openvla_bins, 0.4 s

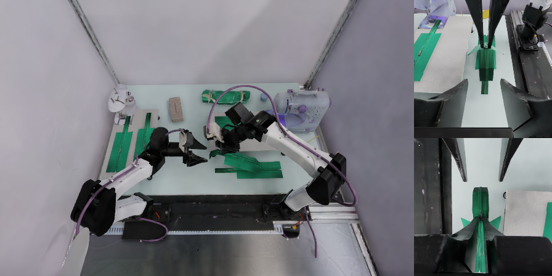R 62 53 839, -62 43 66, -5 -86 51, 8. L -11 65 859, 99 1 12, 6 85 -53, 54. Camera 958, -2 -51 -86

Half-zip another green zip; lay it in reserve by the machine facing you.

128 128 128 128 128 128 3 128 128 128 128 128 128 158
